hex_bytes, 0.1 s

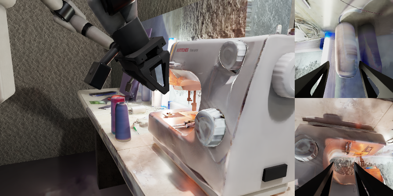R 22 65 438, 47 84 27, -49 -1 87, 39. L 35 160 1051, 69 72 11, -14 -1 99, 60. Camera 256, 0 20 98, 100 0 0

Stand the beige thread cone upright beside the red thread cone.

8008008008008008008E98087F880280080080051C
